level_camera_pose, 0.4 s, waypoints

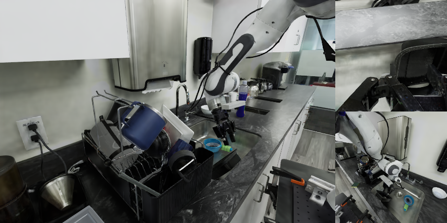R 293 409 698, 29 86 -42, -80 -3 -60, 51. Camera 472, 0 34 94, 100 1 0
R573602424529586458420497440051

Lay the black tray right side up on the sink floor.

R572607431535580452419500441051
